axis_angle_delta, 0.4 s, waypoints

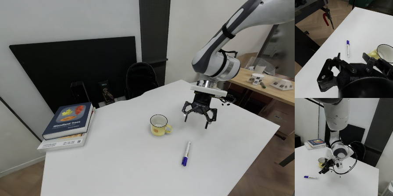R 466 15 121, -35 59 -73, 86 51 -1, 88. Camera 274 387 537, 71 -41 -57, -51 -86 -2

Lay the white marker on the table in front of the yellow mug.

position: -0.1 0.1 0.3; rotation: 0.74 -0.44 0.52 0.4
